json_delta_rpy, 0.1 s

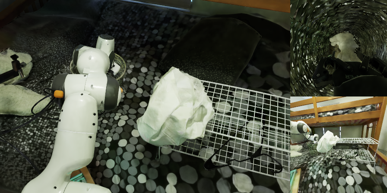R 639 -322 98, 0 25 -97, 100 -9 -2, 88. Camera -340 -49 1144, 58 -34 -74, -50 -87 0

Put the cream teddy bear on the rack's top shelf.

{"arm": {"position": {"x": -0.3, "y": 0.3, "z": -1.4}, "rotation": {"roll": -0.2, "pitch": 0.1, "yaw": 0.0}}}
